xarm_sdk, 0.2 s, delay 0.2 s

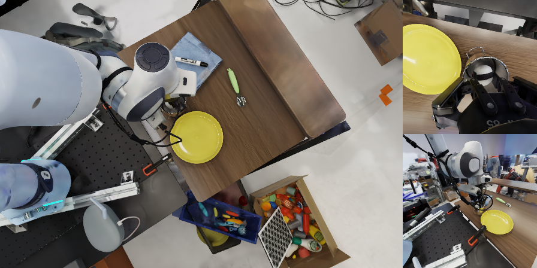R 460 38 66, -1 0 -100, -19 98 0, 34. Camera 429 -213 906, 7 12 -99, 86 -52 0
arm.set_servo_cartesian([460.1, 37.6, 66.0, 179.8, -0.3, -168.9])
arm.set_gripper_position(335)

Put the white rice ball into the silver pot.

arm.set_servo_cartesian([462.9, 38.6, 48.0, 180.3, -0.1, -170.0])
arm.set_gripper_position(2)
